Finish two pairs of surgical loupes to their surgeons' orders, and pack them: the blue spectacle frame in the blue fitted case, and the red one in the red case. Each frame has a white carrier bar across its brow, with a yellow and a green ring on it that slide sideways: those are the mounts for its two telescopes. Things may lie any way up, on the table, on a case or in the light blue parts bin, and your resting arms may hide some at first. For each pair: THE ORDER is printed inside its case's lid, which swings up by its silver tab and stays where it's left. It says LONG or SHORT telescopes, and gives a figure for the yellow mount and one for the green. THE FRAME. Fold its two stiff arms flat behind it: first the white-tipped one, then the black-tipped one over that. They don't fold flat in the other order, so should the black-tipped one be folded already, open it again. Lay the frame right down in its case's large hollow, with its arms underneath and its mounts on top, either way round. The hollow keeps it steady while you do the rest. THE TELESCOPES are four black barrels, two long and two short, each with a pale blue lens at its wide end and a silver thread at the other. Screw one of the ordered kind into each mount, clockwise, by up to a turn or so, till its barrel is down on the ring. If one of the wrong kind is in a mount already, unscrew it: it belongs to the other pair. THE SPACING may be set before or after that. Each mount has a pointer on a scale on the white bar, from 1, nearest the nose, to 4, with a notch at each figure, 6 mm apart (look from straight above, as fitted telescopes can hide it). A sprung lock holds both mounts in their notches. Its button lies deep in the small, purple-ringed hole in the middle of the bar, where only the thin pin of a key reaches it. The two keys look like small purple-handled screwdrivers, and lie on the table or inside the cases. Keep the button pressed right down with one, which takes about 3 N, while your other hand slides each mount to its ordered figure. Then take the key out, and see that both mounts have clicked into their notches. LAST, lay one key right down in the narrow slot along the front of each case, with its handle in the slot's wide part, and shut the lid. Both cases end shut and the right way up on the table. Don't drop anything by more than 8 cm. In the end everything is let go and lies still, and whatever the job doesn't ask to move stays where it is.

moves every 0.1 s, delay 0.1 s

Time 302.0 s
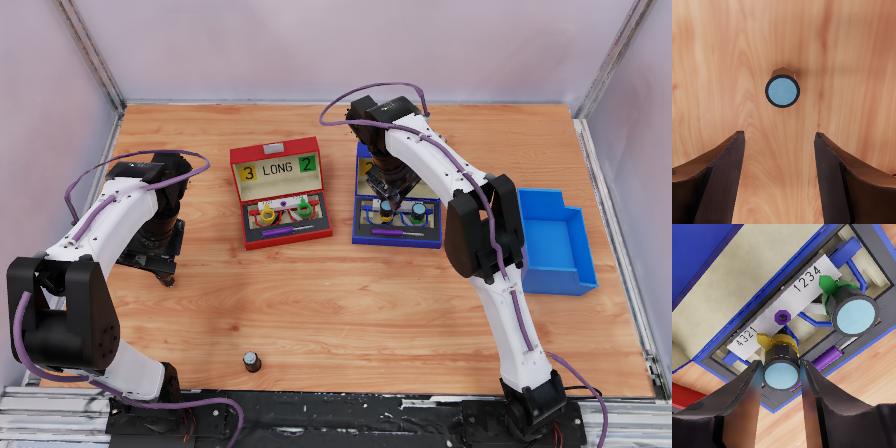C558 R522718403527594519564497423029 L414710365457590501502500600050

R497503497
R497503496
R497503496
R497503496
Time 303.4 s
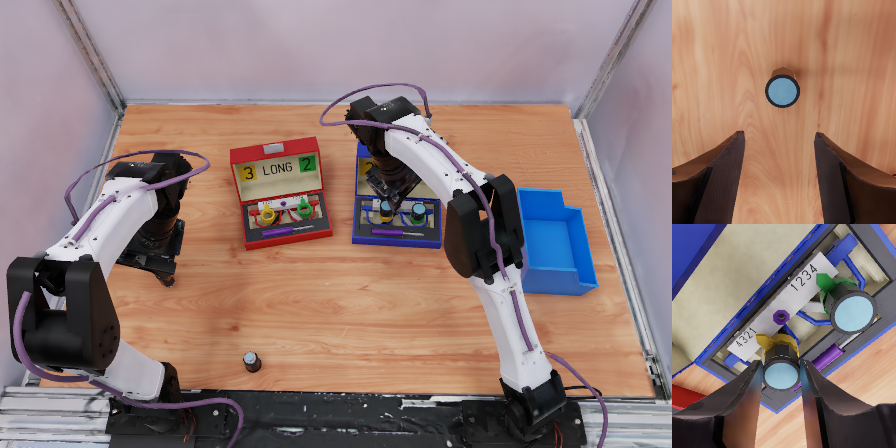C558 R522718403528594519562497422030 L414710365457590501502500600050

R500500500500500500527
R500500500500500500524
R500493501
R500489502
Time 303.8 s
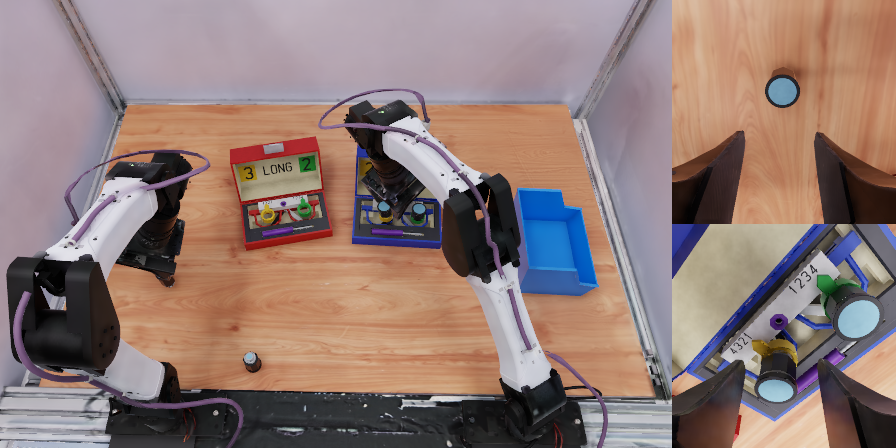C558 R522721402528594517562495422055 L414710365457590501502500600050

R500489502503500501500
R500489502
R500489502
R500489502
R503481498501500499500
R506475494499500498500
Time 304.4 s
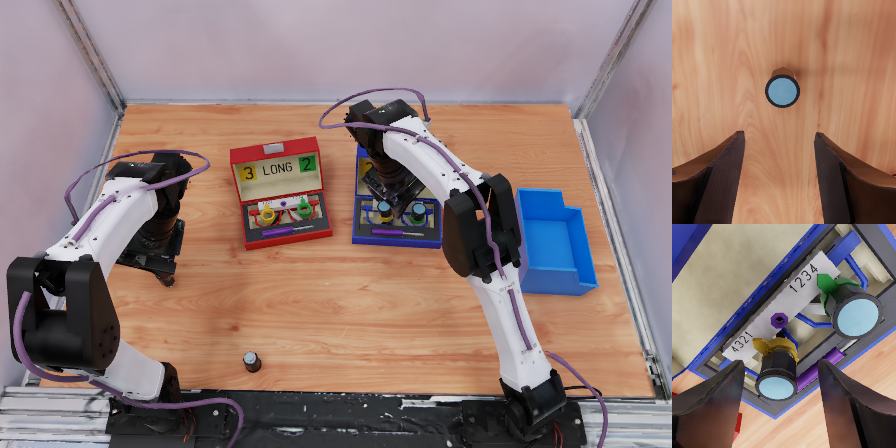C558 R522719402528594518562496422055 L414710365457590501502500600050

R506470495
R506469496
R504476493498493501500
R503487490496486503500
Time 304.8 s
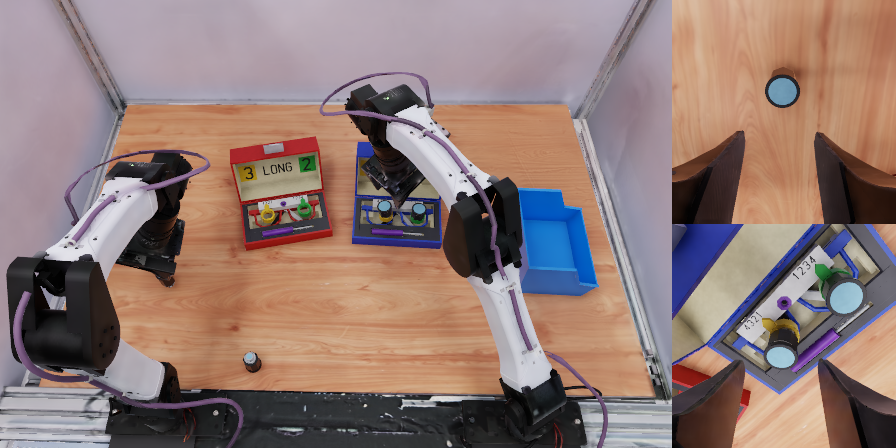C558 R521708403525594522563501422055 L414710365457590501502500600050

R511495474490473502500
R514490465487462503500
R514489466485453504500
R512489471484448504500
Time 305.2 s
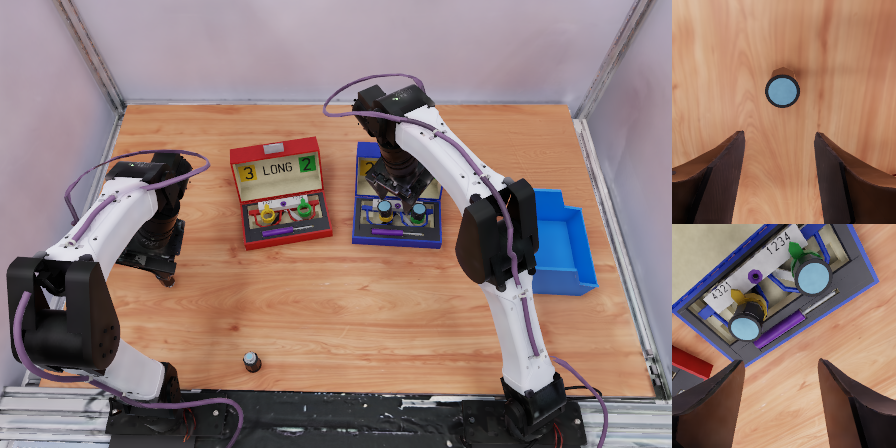C558 R525704392520597516581493442055 L414710365457590501502500600050

R506499483484445505500
R503509489484444504500
R500512493486443505500
R498512497488442506500
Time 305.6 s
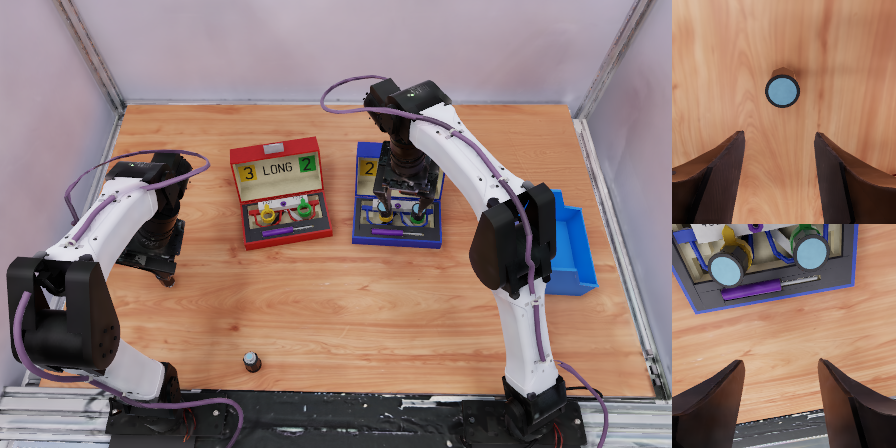C558 R526701387506599512600495494055 L414710365457590501502500600050

R496513502491442508500
R494514506494441509500
R493514508497442510500
R492515510499442511500
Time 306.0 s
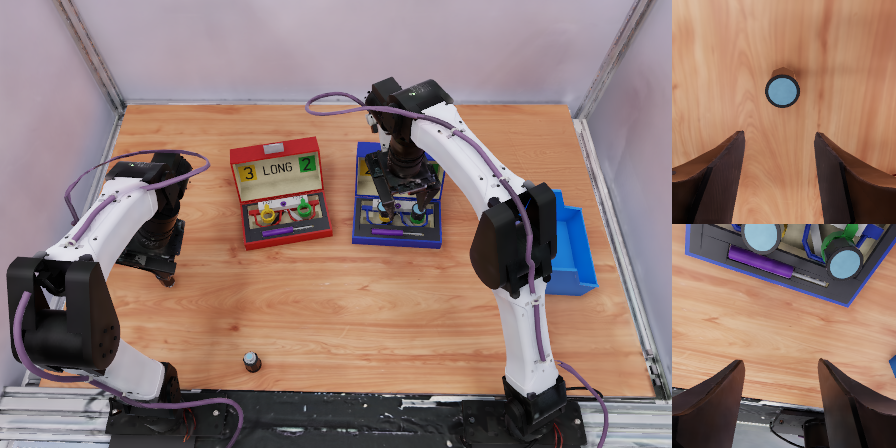C558 R525701387496600507592501539056 L414710365457590501502500600050

R492515508500442512500
R494515505501442512500
R493515505503442513500
R491511508505442514500
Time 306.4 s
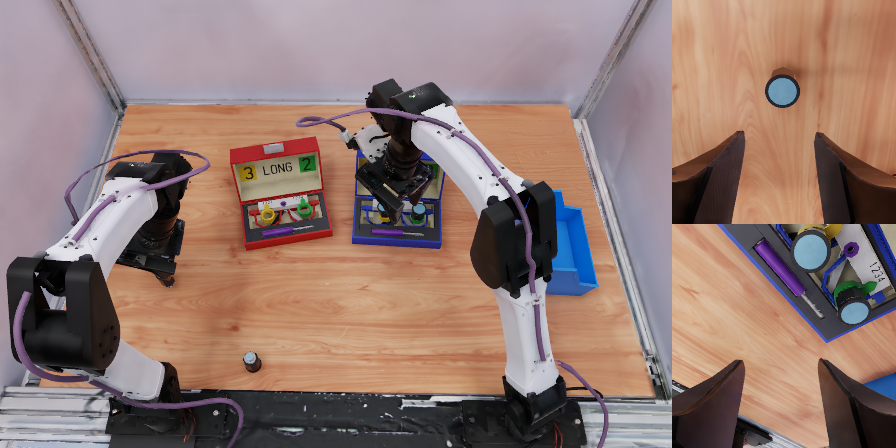C558 R525704388485599501560508579056 L414710365457590501502500600050

R486511517506443516500
R481514524506443517500
R477520531506449516500
R474528536506455515500
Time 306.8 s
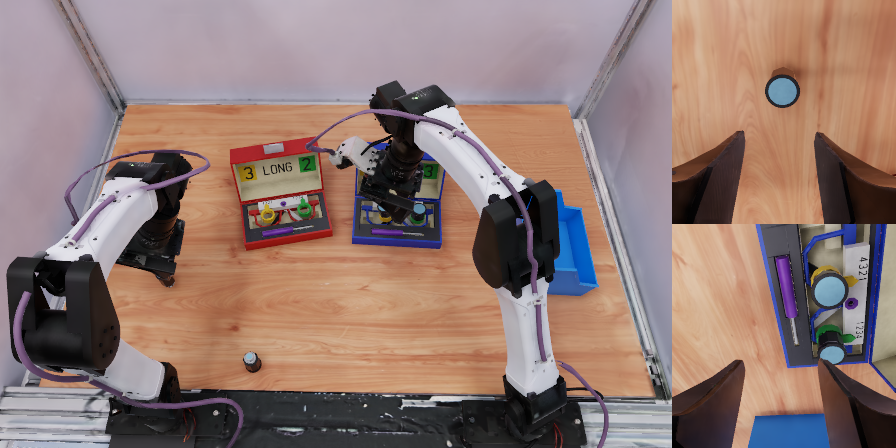C558 R522704393473596498513505599056 L414710365457590501502500600050

R480537529504468510500
R487539522504480506500
R492536514503488505500
R493536510501493505500
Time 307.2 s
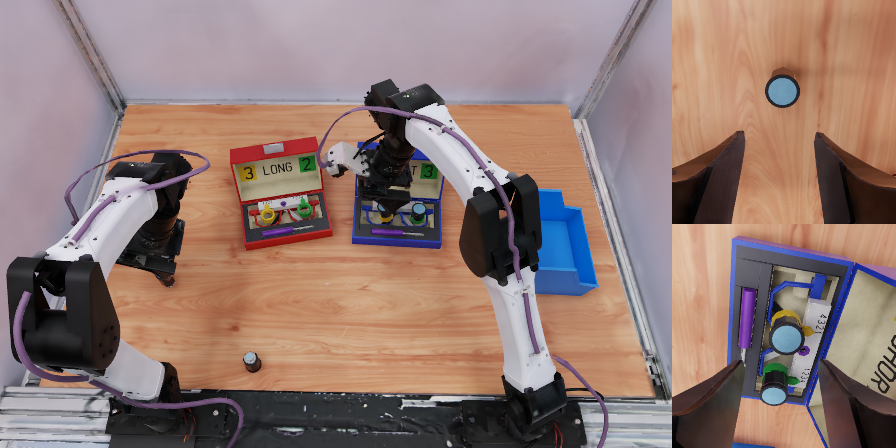C558 R518713400469595497488500599056 L414710365457590501502500600050

R497530502497496503500
R498520497496497503500
R499515497495498502500
R499515496495498502500
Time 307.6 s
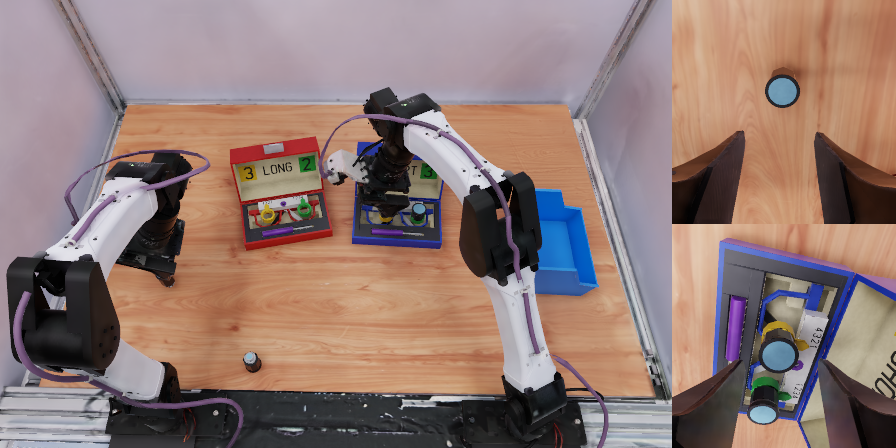C558 R518716401470595496487500599056 L414710365457590501502500600050

R498513497495498503500
R498513497495498503500
R499513497495498503500
R498513497495498503500
R499513497496499502500
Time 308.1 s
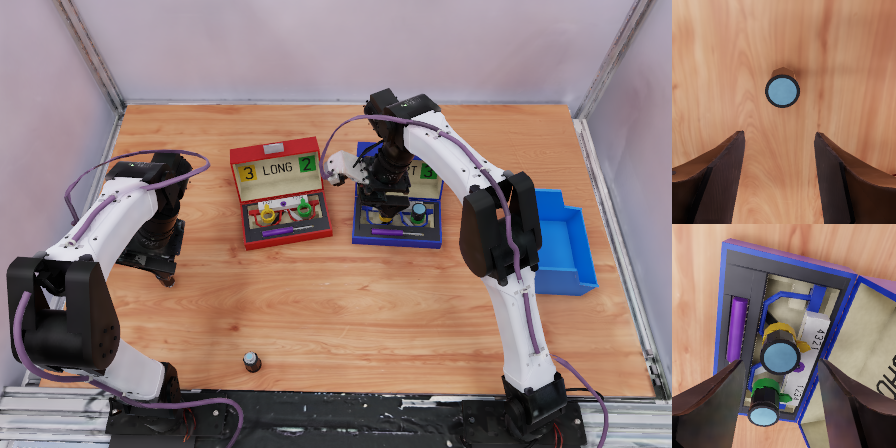C558 R517716401468595496485500599056 L414710365457590501502500600050

R500513497496499501500
R500510497
R500506498
R500503499
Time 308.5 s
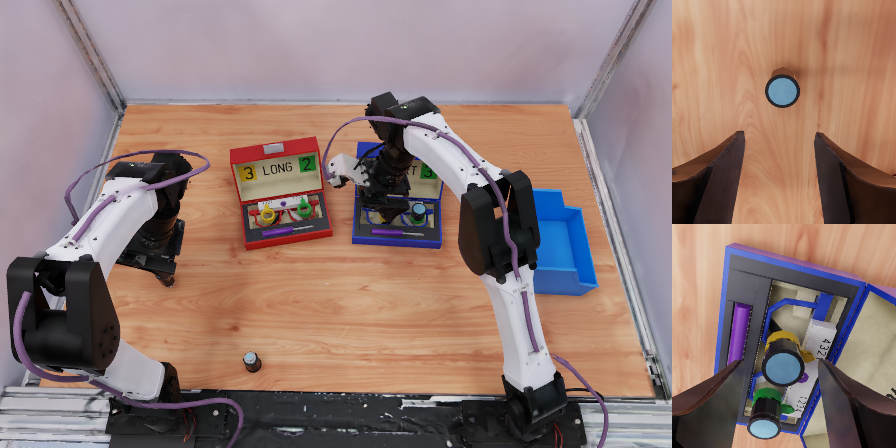C558 R517719400467594492484503599056 L414710365457590501502500600050

hold
hold
hold
R500499501501501500460
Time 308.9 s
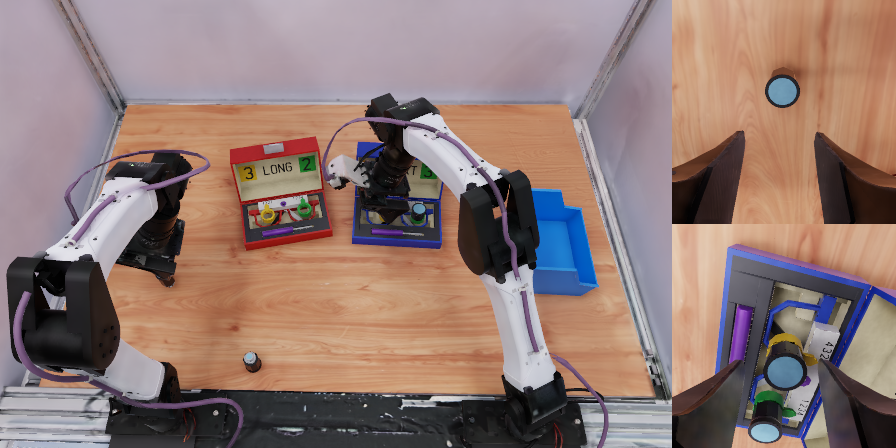C558 R517720400467594491484504599056 L414710365457590501502500600050

R500501501501501500460
R500500501501501500466
R500500500500501499483
R500500500500501499483
